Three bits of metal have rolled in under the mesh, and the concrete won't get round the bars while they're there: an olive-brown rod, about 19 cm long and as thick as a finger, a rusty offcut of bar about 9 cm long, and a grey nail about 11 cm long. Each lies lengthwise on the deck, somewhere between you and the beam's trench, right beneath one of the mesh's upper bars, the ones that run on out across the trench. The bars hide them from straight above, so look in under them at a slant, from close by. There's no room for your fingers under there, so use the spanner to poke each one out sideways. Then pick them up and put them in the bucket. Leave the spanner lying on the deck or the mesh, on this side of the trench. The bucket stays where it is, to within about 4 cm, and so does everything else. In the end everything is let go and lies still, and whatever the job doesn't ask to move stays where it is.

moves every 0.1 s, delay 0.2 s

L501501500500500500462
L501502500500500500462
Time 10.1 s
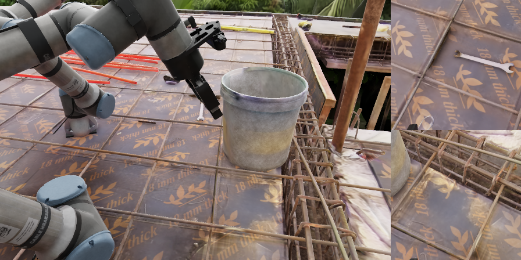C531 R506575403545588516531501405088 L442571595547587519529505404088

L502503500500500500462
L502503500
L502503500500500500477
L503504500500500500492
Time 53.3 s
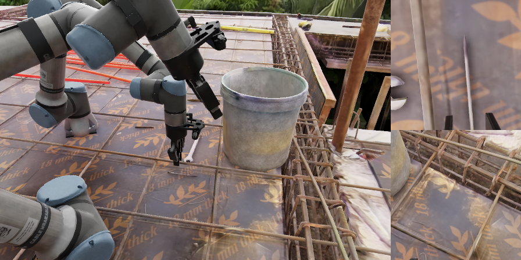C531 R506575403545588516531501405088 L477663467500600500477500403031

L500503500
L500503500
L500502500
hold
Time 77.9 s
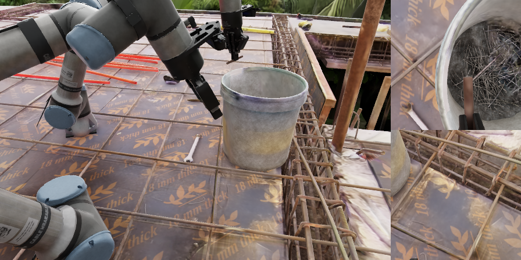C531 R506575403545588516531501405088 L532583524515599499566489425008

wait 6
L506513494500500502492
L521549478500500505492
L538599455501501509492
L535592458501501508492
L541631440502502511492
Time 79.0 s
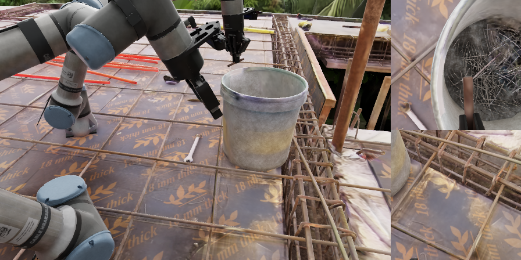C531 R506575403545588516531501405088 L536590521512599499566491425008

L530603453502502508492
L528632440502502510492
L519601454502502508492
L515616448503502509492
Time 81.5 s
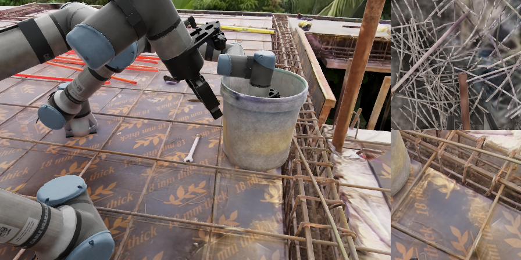C531 R506575403545588516531501405088 L548650493494600503563506423028

L501497501
L500498500
hold
hold
hold
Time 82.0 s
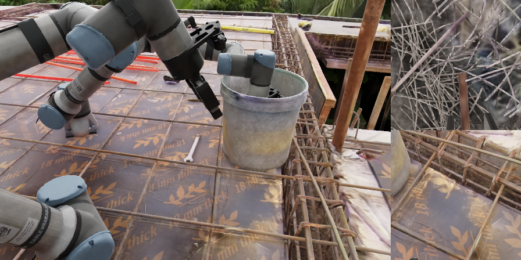C531 R506575403545588516531501405088 L548649493495600503564505423028

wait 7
L503484509500501498500
L506441531499504496500
L506385562498508492500
L505392558498508493500
L495352579498511490500
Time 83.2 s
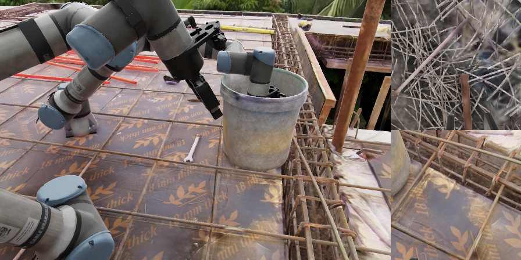C531 R506575403545588516531501405088 L549642497497600502562504422028

L493385561499508492500
L480360575499510490500
L482393557500508492500
L472383562500509492500
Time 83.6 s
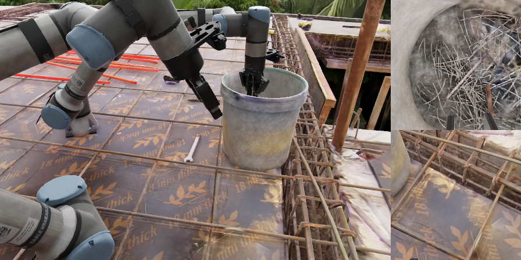C531 R506575403545588516531501405088 L549611514504600501556498417028

L477414546500507494500
L476425540500506495500
L483449527500504496500
L488468517500503497500
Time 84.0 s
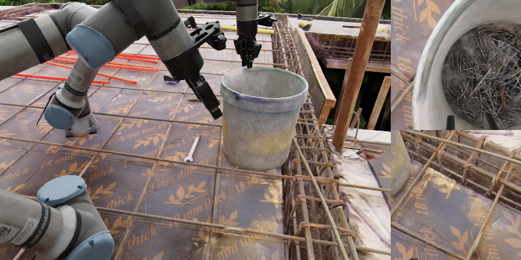C531 R506575403545588516531501405088 L543586527510599500550495413028

L493481509
L496490504
L498496502
L499498501
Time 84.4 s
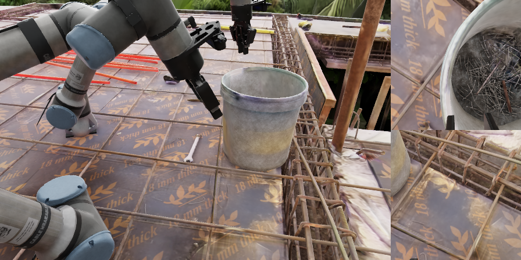C531 R506575403545588516531501405088 L541578531513599500548494412028

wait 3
L502503504
L505512515501502501500
L509526532502504501500
L513543552502507502500
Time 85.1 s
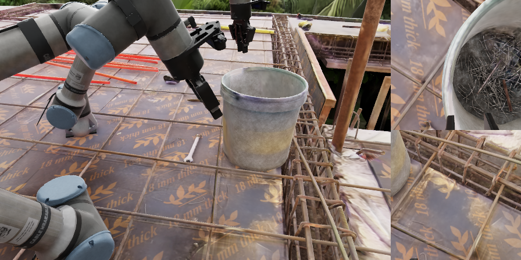C531 R506575403545588516531501405088 L540577532513599500547494412028

L514562574503511503500
L512579594503514504500
L508566578502512503500
L502577590502513504500
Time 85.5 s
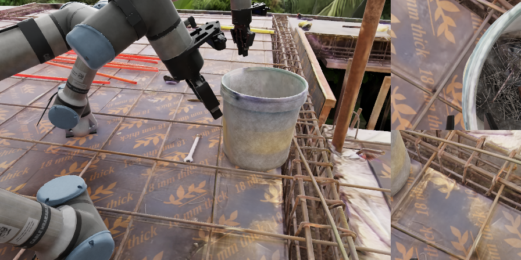C531 R506575403545588516531501405088 L543588545512599501541496409028

L494587600502515504500
L493572581502512504500
L484584593502514504500
L473593601501516505500
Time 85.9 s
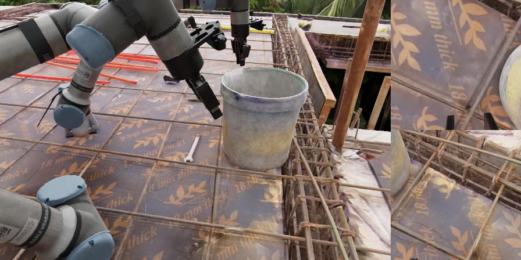C531 R506575403545588516531501405088 L543606568509600501531499405028

L476576582501513504500
L465585589501515504500
L454589590500516504500
L461572571500513503500
